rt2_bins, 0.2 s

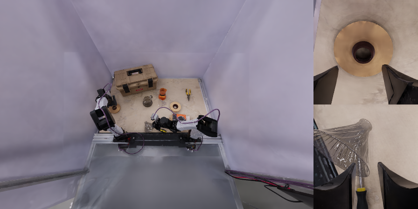R 123 39 60, 33 80 -50, 91 -41 -6, 34. L 308 461 74, 40 15 -90, 34 -94 -1, 69. Camera -162 16 961, 48 -1 -88, 0 -100 1

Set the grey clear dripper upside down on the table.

0 128 129 129 128 128 128 155 128 128 128 128 128 128 53
